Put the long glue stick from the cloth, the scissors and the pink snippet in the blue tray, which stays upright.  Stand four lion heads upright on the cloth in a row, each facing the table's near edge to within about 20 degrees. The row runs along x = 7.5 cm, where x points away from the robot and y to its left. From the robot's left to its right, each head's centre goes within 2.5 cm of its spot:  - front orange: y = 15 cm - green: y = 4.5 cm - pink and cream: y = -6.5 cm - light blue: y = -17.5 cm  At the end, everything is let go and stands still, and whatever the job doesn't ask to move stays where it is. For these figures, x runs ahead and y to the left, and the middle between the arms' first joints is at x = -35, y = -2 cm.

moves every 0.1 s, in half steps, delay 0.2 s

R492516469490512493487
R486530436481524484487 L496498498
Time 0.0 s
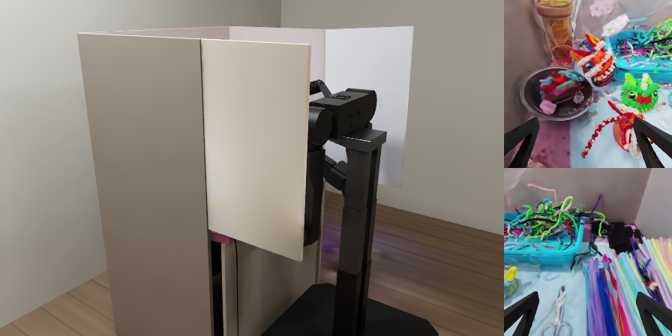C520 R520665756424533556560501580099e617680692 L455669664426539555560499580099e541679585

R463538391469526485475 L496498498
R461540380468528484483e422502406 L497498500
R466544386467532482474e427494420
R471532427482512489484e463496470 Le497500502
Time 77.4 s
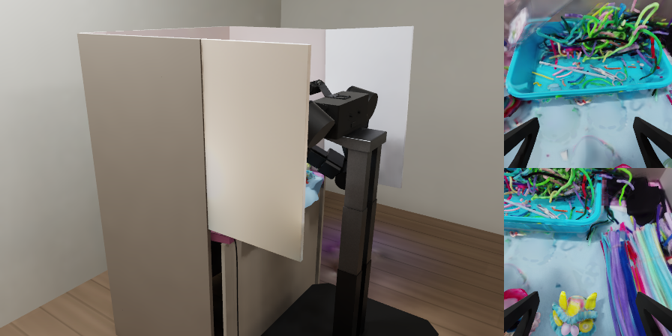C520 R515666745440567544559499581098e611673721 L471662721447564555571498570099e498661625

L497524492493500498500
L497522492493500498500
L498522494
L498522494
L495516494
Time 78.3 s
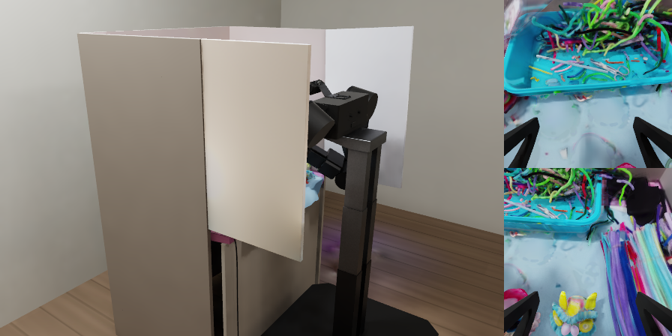C520 R515666745440567544559499581098e611673721 L470665720447567553571499571099e497661625

hold
hold
hold
hold
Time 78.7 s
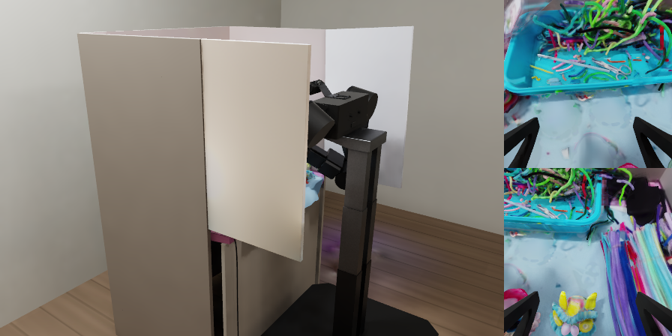C520 R515666745440567544559499581098e611673721 L469665720447567553570500571099e497661624

hold
hold
hold
hold
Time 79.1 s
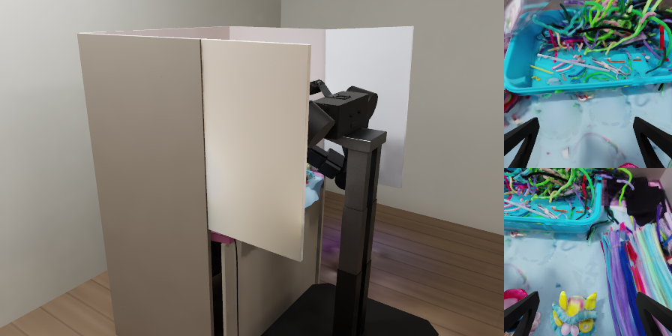C520 R515666745440567544559499581098e611673721 L469665720447567553571500571099e497661624

hold
hold
hold
hold
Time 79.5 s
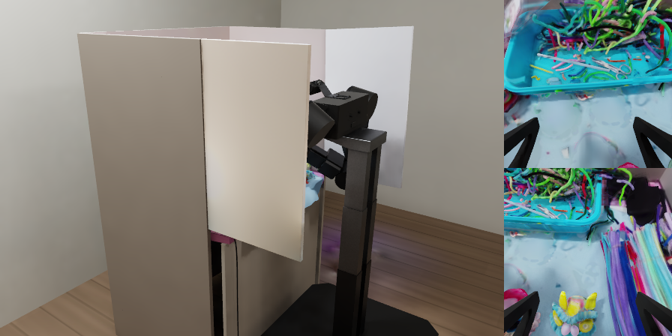C520 R515666745440567544559499581098e611673721 L470665720447567552571500571099e497661624

done
